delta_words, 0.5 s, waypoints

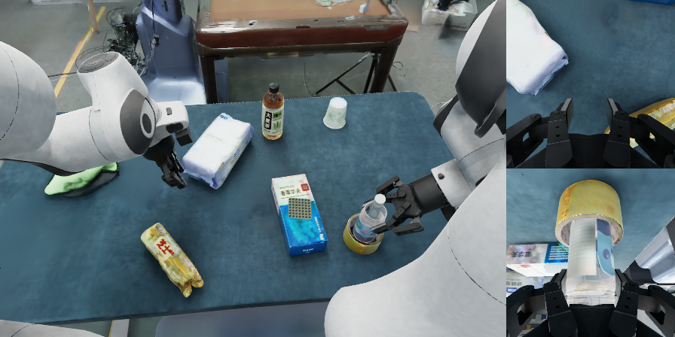R 273 685 398, -77 64 -7, 10 0 -100, 53. L -185 628 481, 21 98 5, 28 -1 -96, 40. Camera 799, -1 78 62, 100 1 0

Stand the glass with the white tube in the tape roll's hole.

R left 1 down 22 away 2 tipaway 0 close 40 L right 0 tipaway 0 open 1
